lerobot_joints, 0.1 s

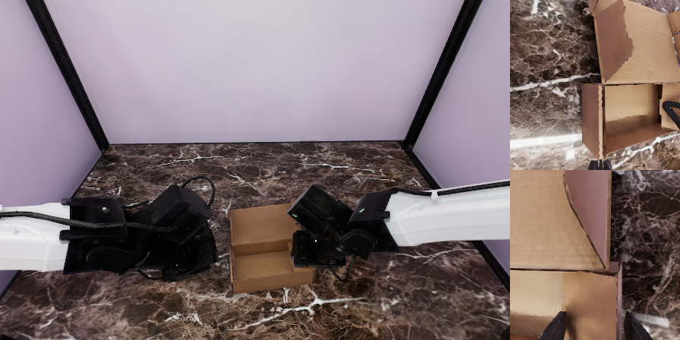R joints 60 98 57 -25 10 51, 240 -102 46, 37 24 -90, 8 -97 -22, 47. L joints -62 84 55 -27 -10 -71, 198 91 109, 40 -39 -83, 10 -88 47, 0. Camera -87 1 580, 76 0 -65, 0 -100 -1
{"right_j1.pos": 59.8, "right_j2.pos": 97.8, "right_j3.pos": 57.3, "right_j4.pos": -25.1, "right_j5.pos": 10.3, "right_j6.pos": 50.6, "right_grip.pos": 51, "left_j1.pos": -61.8, "left_j2.pos": 84.1, "left_j3.pos": 54.5, "left_j4.pos": -27.3, "left_j5.pos": -10.3, "left_j6.pos": -70.9, "left_grip.pos": 0}

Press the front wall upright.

{"right_j1.pos": 60.6, "right_j2.pos": 98.0, "right_j3.pos": 58.9, "right_j4.pos": -28.3, "right_j5.pos": 13.5, "right_j6.pos": 50.1, "right_grip.pos": 49, "left_j1.pos": -61.5, "left_j2.pos": 83.1, "left_j3.pos": 54.4, "left_j4.pos": -26.8, "left_j5.pos": -11.0, "left_j6.pos": -71.3, "left_grip.pos": 0}
